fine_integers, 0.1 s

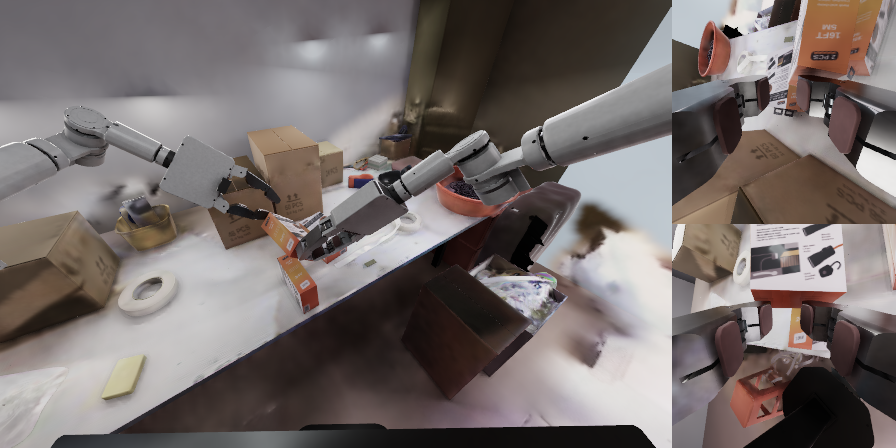R 496 86 190, 5 74 -67, 48 -61 -63, 45. L 661 208 234, 17 -75 -64, -55 47 -69, 45. Base. Camera 56 2 639, 79 1 -62, -1 -100 -2
49569,8625,18989,-22606,-5483,-3131,4530,66050,20818,23381,9082,-26128,12782,4478,0,0,0

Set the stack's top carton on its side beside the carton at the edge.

48586,9262,19207,-22273,-5174,-2910,4513,65188,21270,23592,8980,-26181,12600,4419,1,-1,0
